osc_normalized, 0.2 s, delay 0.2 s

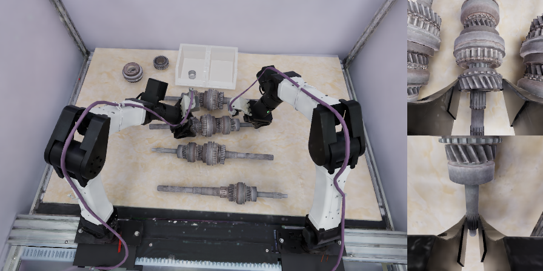R 399 -158 28, -3 36 -93, 99 12 2, 17. L 367 73 57, 14 -82 -55, -98 -17 1, 67. Camera -81 16 840, 46 2 -89, 4 -100 0

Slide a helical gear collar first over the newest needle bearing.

[0.001, 0.006, 0.004, 0.012, -0.006, 0.000, 1.00, 0.011, -0.031, 0.001, -0.087, -0.014, -0.048, -0.10]
